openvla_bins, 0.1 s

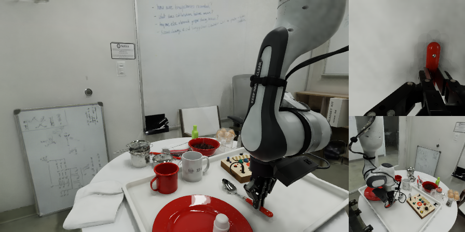R 256 268 560, 2 96 27, -86 15 -48, 14. Camera 429, -2 -97 -24

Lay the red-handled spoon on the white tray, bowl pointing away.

128 128 128 128 127 128 1
